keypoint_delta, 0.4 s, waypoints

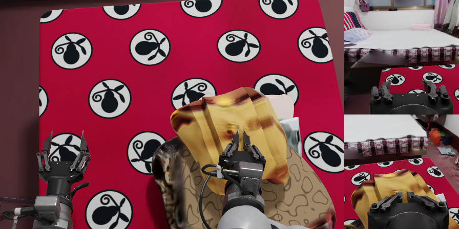R 148 1098 362, 8 57 81, 100 0 -10, 10. L -233 1133 368, 0 32 95, 100 0 0, 67. Camera 1356, 0 94 35, 100 0 0

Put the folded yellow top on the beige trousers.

R506535451518500498498500498 L499501501496500499505500499
